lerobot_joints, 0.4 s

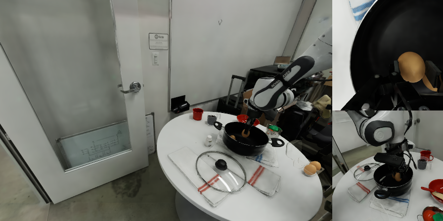R joints -10 54 -2 -104 5 158 -26, 602 -133 99, 0 0 -100, -17 99 0, 39. Camera 346 692 602, 71 -52 -47, -58 -81 2
{"j1.pos": -10.1, "j2.pos": 54.3, "j3.pos": -2.3, "j4.pos": -103.5, "j5.pos": 5.4, "j6.pos": 158.0, "j7.pos": -26.1, "grip.pos": 46}

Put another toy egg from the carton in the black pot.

{"j1.pos": -10.1, "j2.pos": 59.0, "j3.pos": -2.2, "j4.pos": -99.8, "j5.pos": 5.5, "j6.pos": 159.2, "j7.pos": -26.0, "grip.pos": 0}
